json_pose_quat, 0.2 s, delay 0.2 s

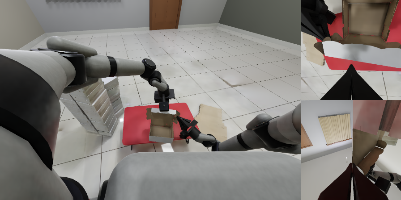R 416 -108 134, 74 65 20, -66 75 5, 1. L 459 -34 194, -2 -21 -98, 9 97 -22, 0. Base. Camera 63 60 641, 70 -1 -71, -1 -100 0
{"right": {"position": [0.416, -0.108, 0.134], "rotation": [0.717, -0.207, 0.599, 0.290], "gripper": 0.001}, "left": {"position": [0.459, -0.034, 0.194], "rotation": [0.006, -0.047, -0.993, 0.108], "gripper": 0.000}, "base": [0.000, 0.000, 0.000]}

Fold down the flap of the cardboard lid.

{"right": {"gripper": 0.000}, "left": {"position": [0.459, -0.037, 0.195], "rotation": [0.006, -0.050, -0.993, 0.109]}}
